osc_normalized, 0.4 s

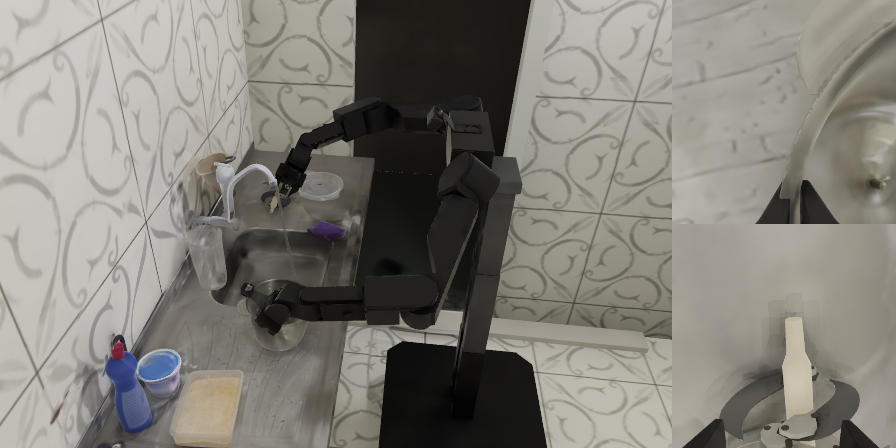R 601 -213 124, 41 -13 -90, 91 -2 42, 45. L 511 465 132, 52 -27 -81, -26 -95 15, 4. Camera 161 1562 1226, 11 -82 -56, -99 -14 0

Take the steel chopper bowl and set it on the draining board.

[0.024, -0.010, -0.019, -0.038, -0.001, 0.033, 0.09, 0.012, 0.028, -0.050, 0.000, 0.004, 0.001, 1.00]
